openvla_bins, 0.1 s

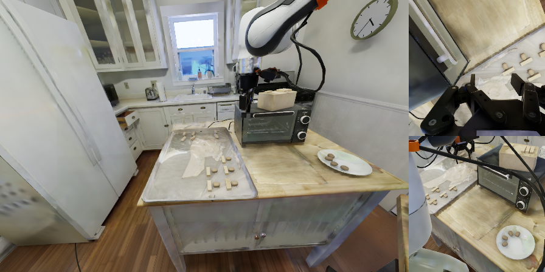R 191 -103 579, 9 87 49, -50 46 -73, 66. Camera 428, -7 -88 -47

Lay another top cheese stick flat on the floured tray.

139 114 131 129 136 132 191
